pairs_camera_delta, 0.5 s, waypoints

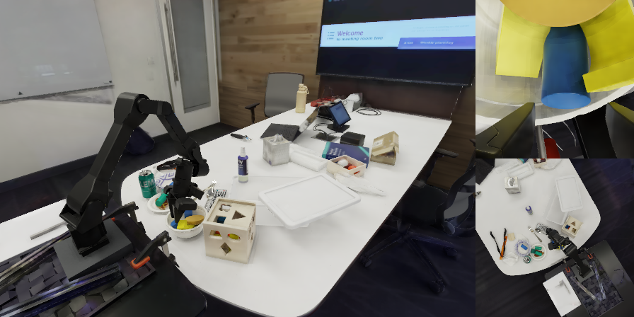R -220 205 840, -21 97 10, 52 20 -83, 38. Camera 638, -2 -90 -45

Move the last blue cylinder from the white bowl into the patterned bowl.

position x=-3 y=+18 z=+3 rotation rx=+0.3 ry=+0.6 rz=-0.1 grip=-1
